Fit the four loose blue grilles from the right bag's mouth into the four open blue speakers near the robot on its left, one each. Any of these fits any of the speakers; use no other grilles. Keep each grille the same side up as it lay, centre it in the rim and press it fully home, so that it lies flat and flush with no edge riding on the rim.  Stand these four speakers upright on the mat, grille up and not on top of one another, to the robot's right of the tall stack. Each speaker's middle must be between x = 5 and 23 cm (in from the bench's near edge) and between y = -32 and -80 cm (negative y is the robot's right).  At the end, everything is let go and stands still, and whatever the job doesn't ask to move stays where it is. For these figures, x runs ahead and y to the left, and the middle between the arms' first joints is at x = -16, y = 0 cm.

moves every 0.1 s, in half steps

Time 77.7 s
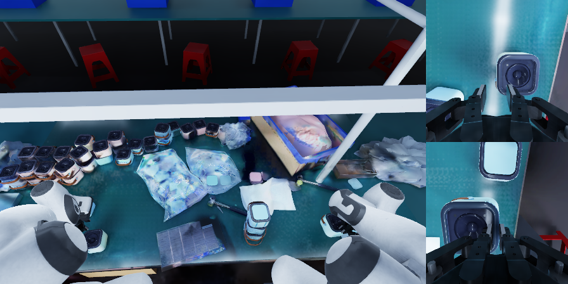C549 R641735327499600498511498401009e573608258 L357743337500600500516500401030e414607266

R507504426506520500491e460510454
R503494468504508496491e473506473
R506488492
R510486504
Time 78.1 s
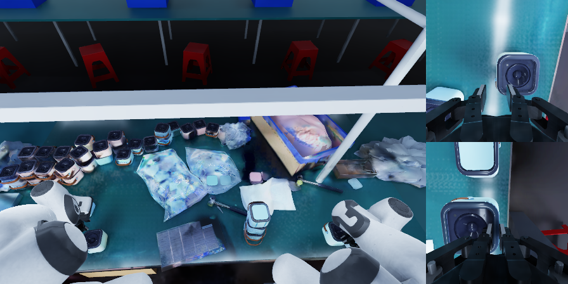C549 R640737320498600501504501400009e569609253 L357743337500600500516500401030e414607266

R512488503
R514488503
R512488503
R512488501
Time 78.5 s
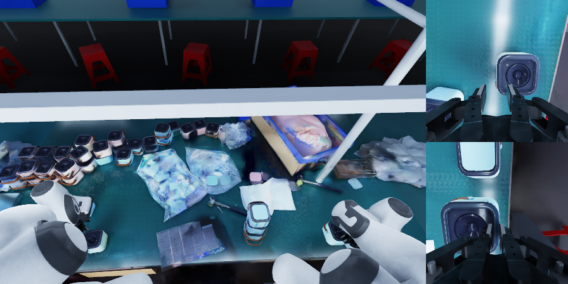C549 R640736320498600501504502400009e569609252 L357743337500600500516500401030e414607266

R512490499
R512492497
R510494496
R506498496
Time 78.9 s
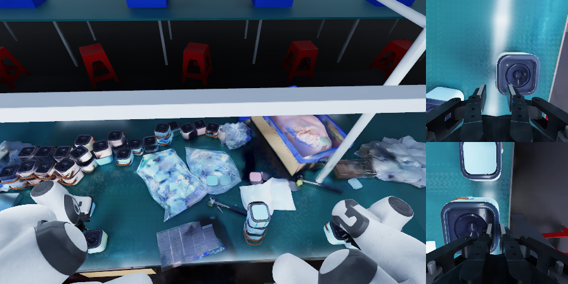C549 R642735321500600502505502400009e568609252 L357743337500600500516500401030e414607266

R502500496
hold
hold
hold
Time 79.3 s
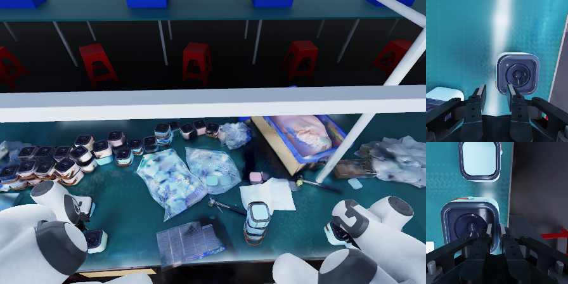C549 R642735320500600501506501400009e568609252 L357743337500600500516500401030e414607266

R498524500
R500548500
R500572500
R500590502
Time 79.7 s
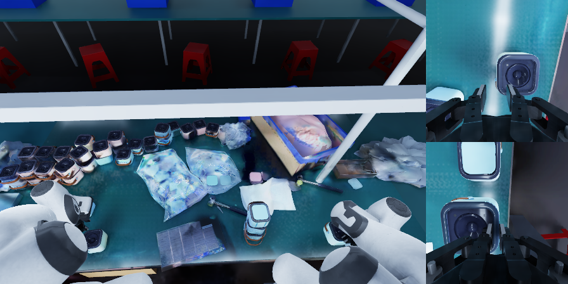C549 R642737320501600501505501400009e569608253 L357743337500600500516500401030e414607266

R502596500
R504582500
R506572500
R506560502
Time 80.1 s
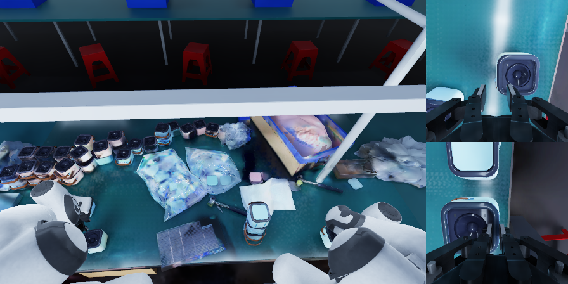C549 R642747319501600500505499400009e576607262 L357743337500600500516500401030e414607266

R504552504
R502548506
R500544506
R500542506
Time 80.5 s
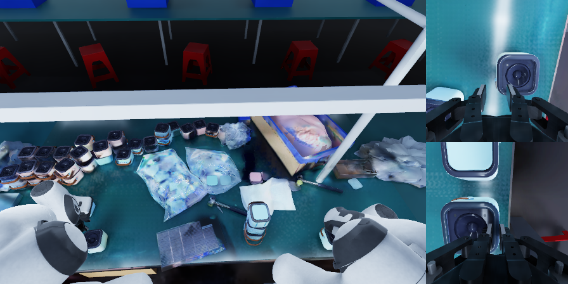C549 R642751319501600499505499400009e580607266 L357743337500600500516500401030e414607266

R500538506
R500538504
R500538504
R500534504
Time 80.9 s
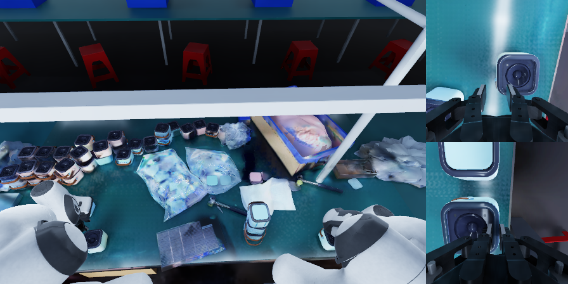C549 R642753320501600499505499400009e581607268 L357743337500600500516500401030e414607266

R498530504
R498526504
R500524506
R500522506
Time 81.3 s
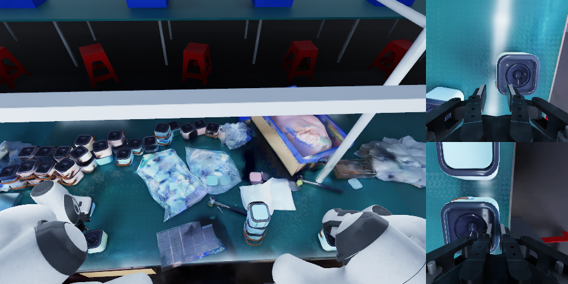C549 R642754320501600499505499400009e583607270 L357743337500600500516500401030e414607266

R500522506
R500520502
R500516500
R500510500
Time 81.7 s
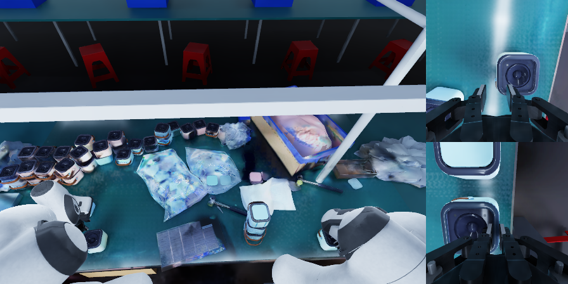C549 R642757320500600500505500400009e585607272 L357743337500600500516500401030e414607266

hold
hold
hold
R502498502500500500540
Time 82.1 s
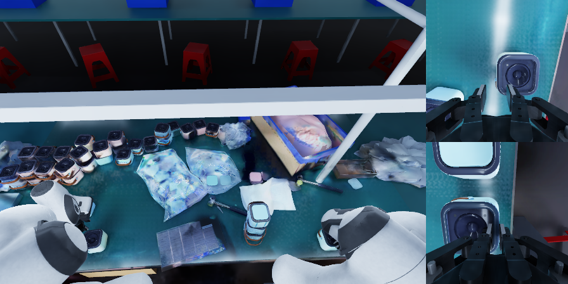C549 R642757320500600500505500400009e585607272 L357743337500600500516500401030e414607266

R502496502500500500540
R502492502500500500540
R500488500500500500540
R500478500498500502540
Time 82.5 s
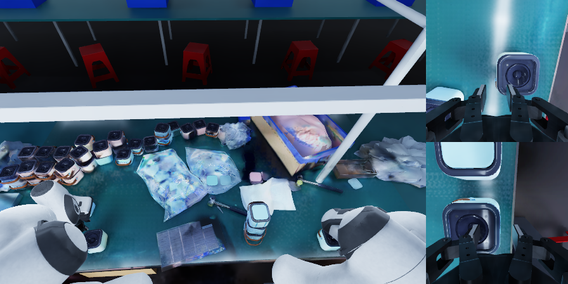C549 R642757320500600500505500400046e585607272 L357743337500600500516500401030e414607266

R498468498498500502534
R496452496498500502520
R494438496498500502507
R492440494
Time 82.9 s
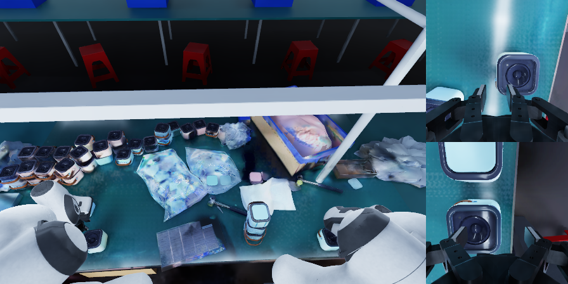C549 R643754321499600500505500400080e584607271 L357743337500600500516500401030e414607266

R490450494
R490462490
R487472487
R487478485
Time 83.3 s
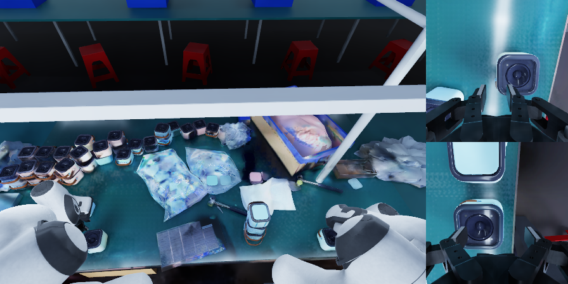C549 R643751322499600501505501400080e581607267 L357743337500600500516500401030e414607266

R487480485
R491480486
R496482490
R498486494
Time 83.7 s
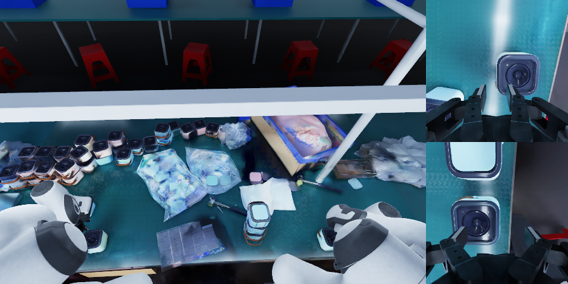C549 R642749320499600499505499400080e579607265 L357743337500600500516500401030e414607266

R496492496
hold
hold
R502504502
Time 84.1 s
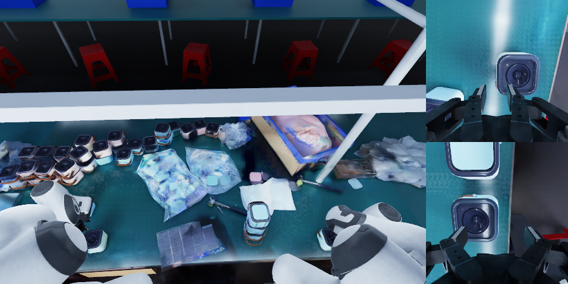C549 R641748320500600500505500400080e578607263 L357743337500600500516500401030e414607266

R504504502
R504504502
R504504502
R504504502
R504504502
R504504502
R504504502
R504504510e509500512
R505500530498500498500e515500521
R507498566498500496500e524500541
R501494610496500494500e535500564
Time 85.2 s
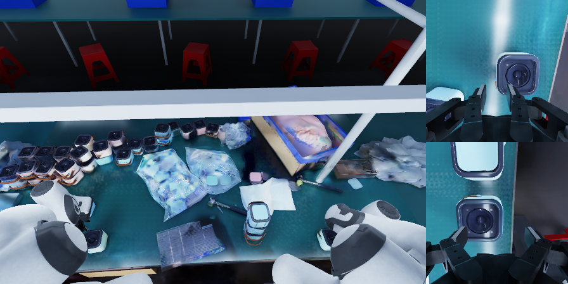C549 R642747324501600500504500400080e578607264 L357743337500600500516500401030e414607266

R489496657494500492500e544504594
R467502696492500492500e548508620
R434510729492498494500e543514644
R393518751494498496500e532524663
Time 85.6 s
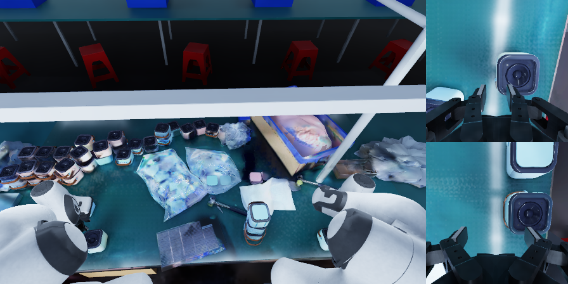C549 R635744351508600499505499400080e581607276 L357743337500600500516500401030e414607266

R414522686e524522629
R379528690496500502500e510530630
R337532694498500504500e492538633
R367524650e487532603
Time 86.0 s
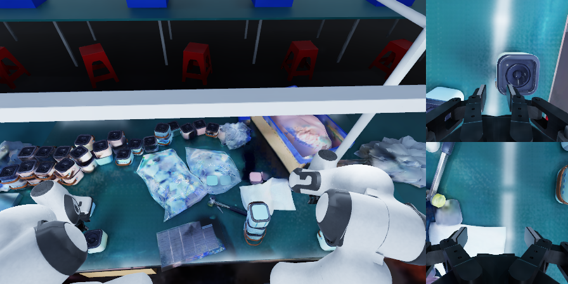C549 R615746379510600499507499400080e582611293 L357743337500600500516500401030e414607266

R309528665e465540614
R263536659500502508500e449550616
R317530619500504508500e460540590
R273536613500502510500e444550593
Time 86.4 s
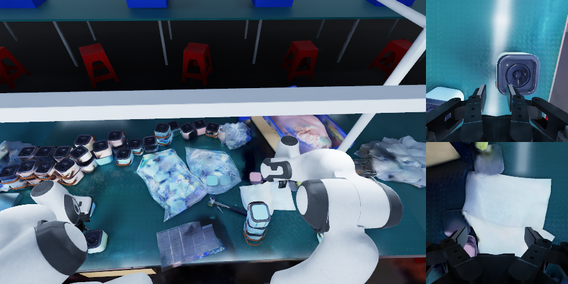C549 R583750400509600502508501400080e575616306 L357743337500600500516500401030e414607266

R246542594499502512500e434556591
R309532569497504512500e447544569
R280534554497504512500e437550567
R278536538495504512500e433552559
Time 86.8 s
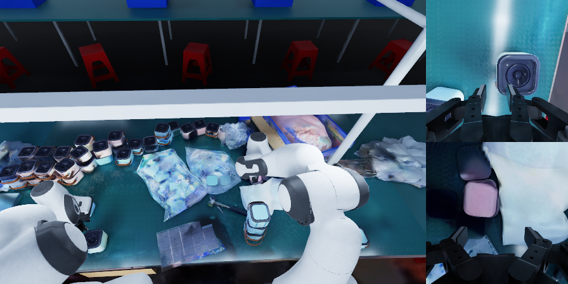C549 R550754409506600502508502400080e567622315 L357743337500600500516500401030e414607266

R275534524495504512500e430552553
R294532513495504512500e436548545
R352524507494504510500e452538534
R420516508494504508500e473526523
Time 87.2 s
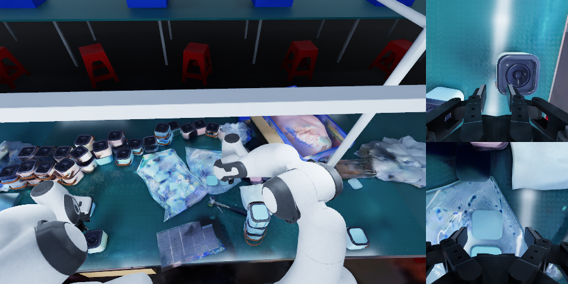C549 R521758410503600502509502400080e558627321 L357743337500600500516500401030e414607266

R470508511494506506500
R497502512494506506500
R498498510494504506500
R494498506496504506500
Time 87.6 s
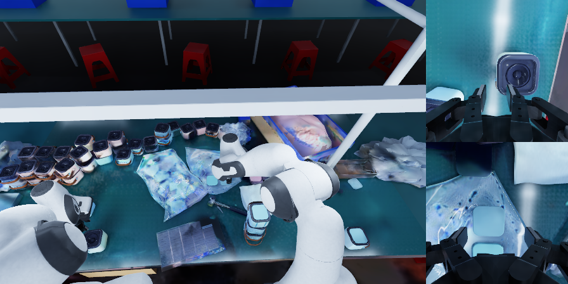C549 R520759411502600502507501400080e558628322 L357743337500600500516500401030e414607266

R490500504496502506500
R490500504496500506500
R492502502
R496502502
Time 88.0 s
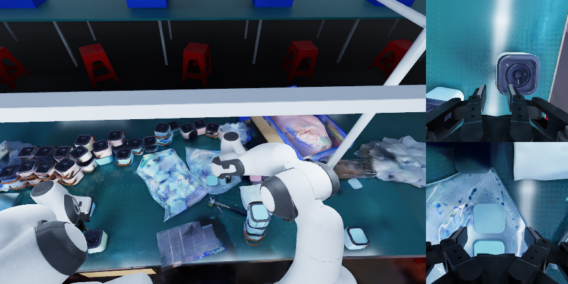C549 R519759411500600500506500400080e558629322 L357743337500600500516500401030e414607266

hold
hold
hold
hold
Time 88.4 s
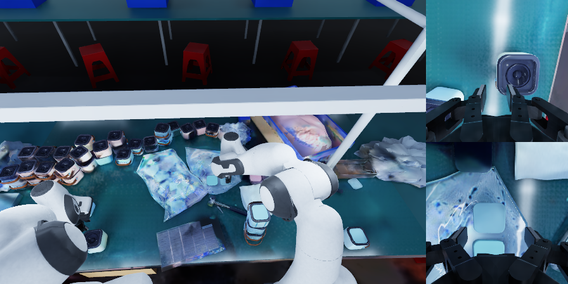C549 R519759411499600500507500400080e557629323 L357743337500600500516500401030e414607266

hold
R498524510
R499544516
R497554522500502498500
R495560522
R493556520
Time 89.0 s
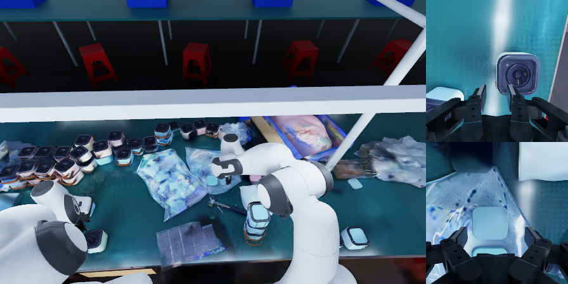C549 R520766412500600497506497400080e556633326 L357743337500600500516500401030e414607266

R493548518
R495538516
R495528514506502500500
R497522512506502500500
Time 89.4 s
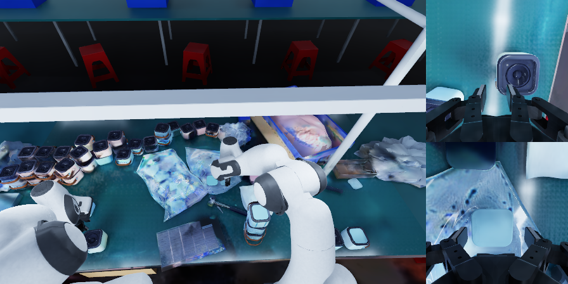C549 R519772413500600497506497400080e555637330 L357743337500600500516500401030e414607266

R497520512506502500500
R496520510506502500500
R496520510506502500500
R496516510
